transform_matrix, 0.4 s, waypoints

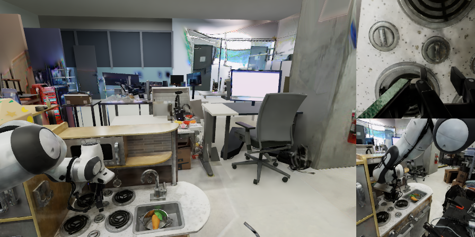R 731 78 75, 0 -1 -100, 94 34 0, 34. Camera -30 -242 744, 96 -8 -28, -9 -100 0
matrix: -0.343 0.939 -0.001 0.731 0.939 0.343 -0.006 0.078 -0.005 -0.003 -1.000 0.075; gripper: 0.034

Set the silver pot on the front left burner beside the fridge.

matrix: -0.332 0.943 -0.008 0.725 0.943 0.332 0.002 0.081 0.004 -0.007 -1.000 0.088; gripper: 0.033
